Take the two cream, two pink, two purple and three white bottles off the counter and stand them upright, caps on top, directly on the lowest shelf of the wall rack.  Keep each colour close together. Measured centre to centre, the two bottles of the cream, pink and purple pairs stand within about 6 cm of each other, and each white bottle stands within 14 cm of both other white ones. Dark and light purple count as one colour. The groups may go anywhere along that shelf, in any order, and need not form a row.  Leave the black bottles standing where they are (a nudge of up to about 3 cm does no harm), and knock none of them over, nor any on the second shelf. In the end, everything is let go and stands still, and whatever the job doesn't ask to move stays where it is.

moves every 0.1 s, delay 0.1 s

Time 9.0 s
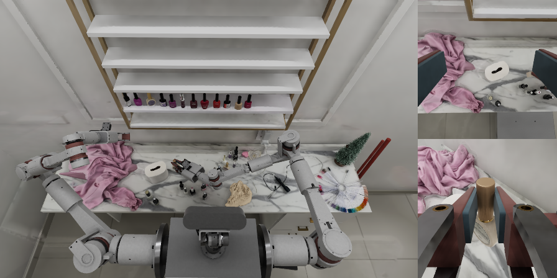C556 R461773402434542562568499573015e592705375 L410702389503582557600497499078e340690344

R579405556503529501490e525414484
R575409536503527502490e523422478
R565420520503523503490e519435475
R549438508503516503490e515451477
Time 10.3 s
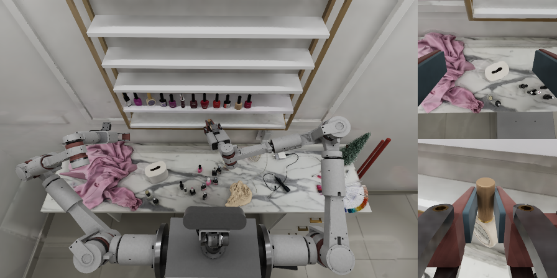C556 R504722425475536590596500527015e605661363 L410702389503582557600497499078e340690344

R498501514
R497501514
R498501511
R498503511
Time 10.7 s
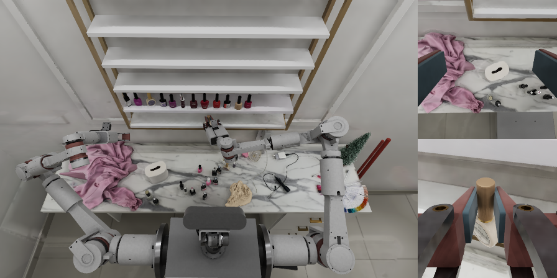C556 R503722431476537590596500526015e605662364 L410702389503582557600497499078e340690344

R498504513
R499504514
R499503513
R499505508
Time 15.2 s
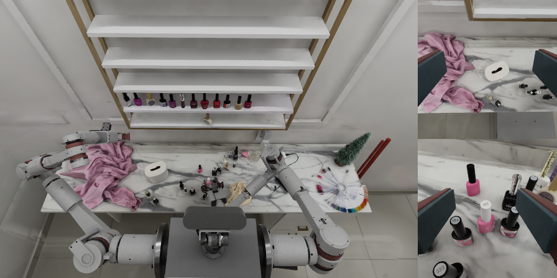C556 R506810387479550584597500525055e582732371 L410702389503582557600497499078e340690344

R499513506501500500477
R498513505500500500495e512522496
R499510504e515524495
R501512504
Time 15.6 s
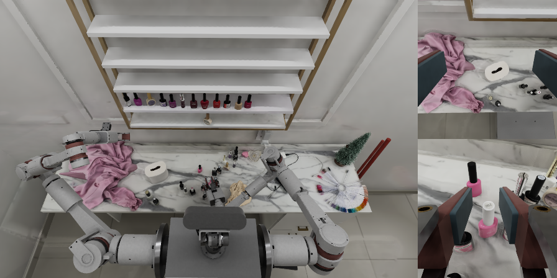C556 R505814389478549584597500525027e583737370 L410702389503582557600497499078e340690344

R499513505
R499513505
R499513505e509518495
R499513505e511521494
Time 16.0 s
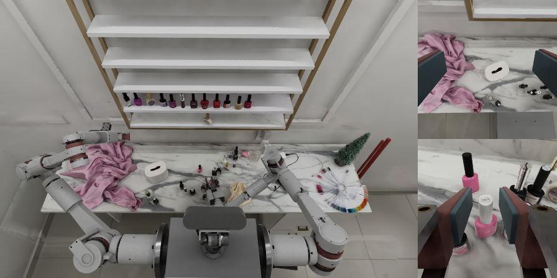C556 R504819392478549584597500525027e586741369 L410702389503582557600497499078e340690344

R501511503
R500507502
R500503502500500500473
R500501501500500500473e503505498
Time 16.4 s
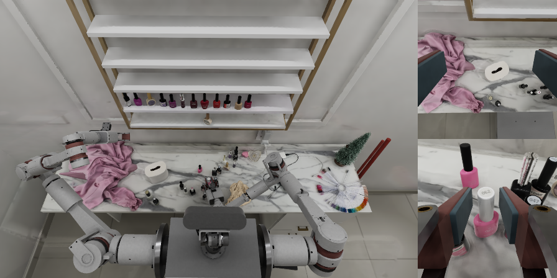C556 R504822393478549584597500525022e588746367 L410702389503582557600497499078e340690344

R500500500500500500484e503505498
R500501499500500500486
R500500500500500500486
R500500500500500500486
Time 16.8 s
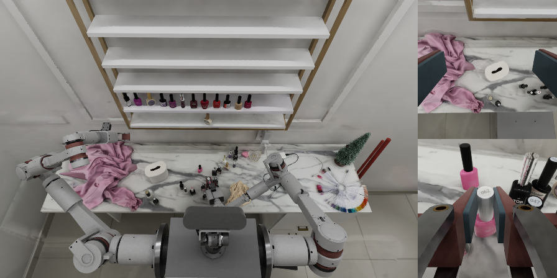C556 R504822393478549585597500525015e589747367 L410702389503582557600497499078e340690344

R500493500
R500486500
R499472500
R500461501e506486506
R499454501e507482507
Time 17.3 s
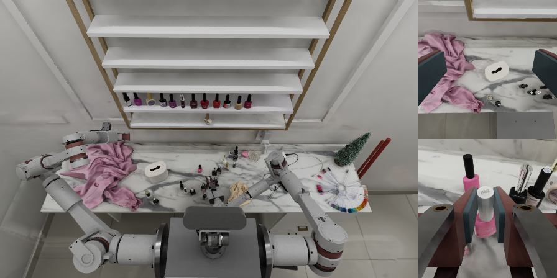C556 R504815392478550584597500525015e589743369 L410702389503582557600497499078e340690344

R500451501
R499457501
R499465501
R499481501
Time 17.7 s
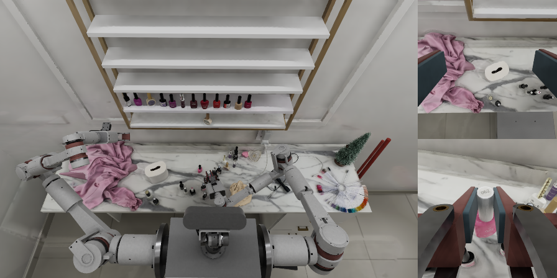C556 R504797392478550584597500525015e591735371 L410702389503582557600497499078e340690344

R499494501
hold
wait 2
R506494507500501499490e504495502
R522480525500505497490e518481506
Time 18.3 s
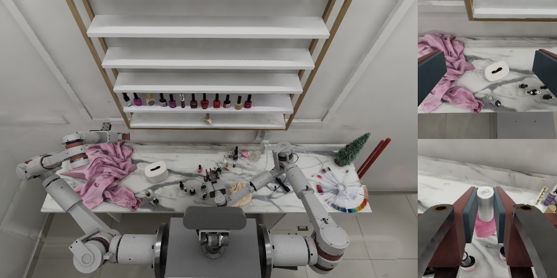C556 R504793393478549584597500525015e593731373 L410702389503582557600497499078e340690344

R541459546499510496490e535463509
R556434558499513497490e550447508
R564412559500513499490e560436502
R564398550500511501490e563431494
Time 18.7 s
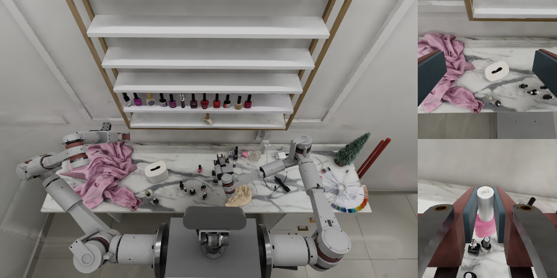C556 R523774411493553585599495511015e607716374 L410702389503582557600497499078e340690344

R559391536502509503490e561434485
R551396522503506504490e553443480
R538415510503504504490e542456480
R524447503503502503490e525473486
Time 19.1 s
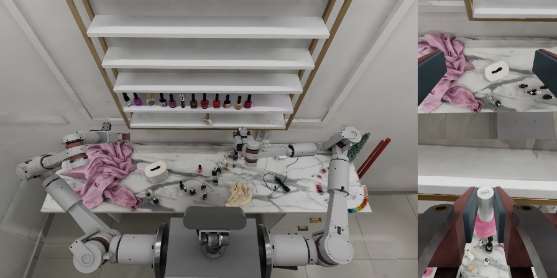C556 R546732423501551586600498500015e630692369 L410702389503582557600497499078e340690344

R509479501e511490494
R502496501
hold
hold
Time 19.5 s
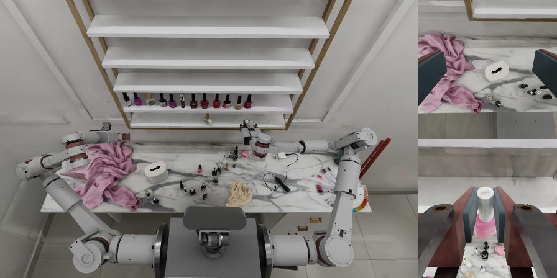C556 R550722424501549587600499499015e635685366 L410702389503582557600497499078e340690344

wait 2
R500500506499501500490
R500499512
R501499514
R501500514
R501501510e502494498
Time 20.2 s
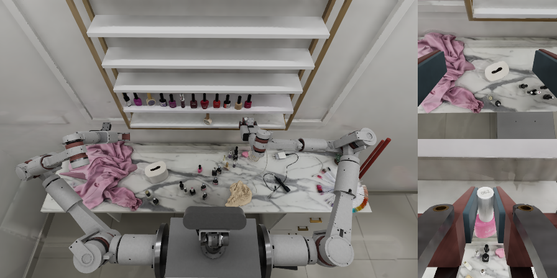C556 R550722428501550587600499499015e635686366 L410702389503582557600497499078e340690344

R501502510e502493497
R501501512
R500502514
R500504514
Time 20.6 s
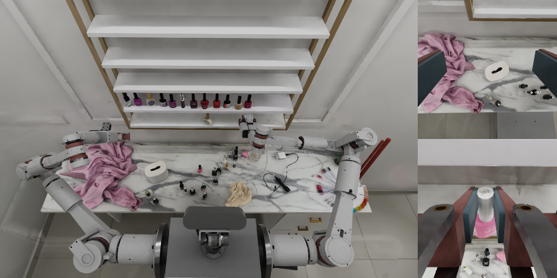C556 R550723433501550586600500499015e636685365 L410702389503582557600497499078e340690344

R500504513
R500505507
R501506503
R500505501
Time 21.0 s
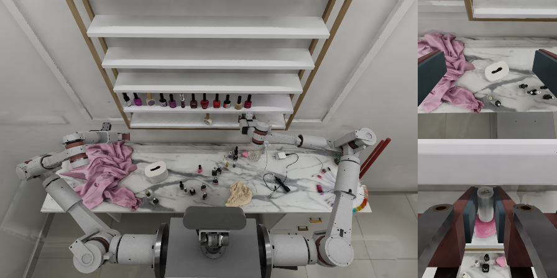C556 R550724437501550587600500499015e636686366 L410702389503582557600497499078e340690344

R500503500e500495498
R500502500500500501516e500494498
R501501500500500500516
R501501500500500500514
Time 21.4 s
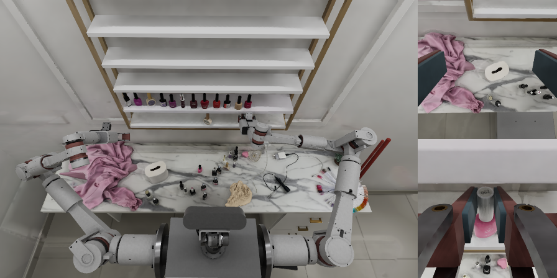C556 R550725438501550587600500499021e636685365 L410702389503582557600497499078e340690344

hold
hold
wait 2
R500494490
R500488479
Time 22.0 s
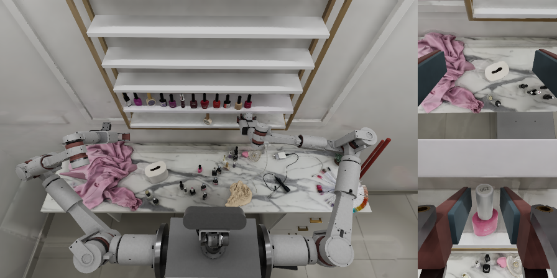C556 R550725437501550586600500499029e636685365 L410702389503582557600497499078e340690344

R500483474500500500531
R499480471500500500531
R499479470500500500522
R499479470500500500505e497475492
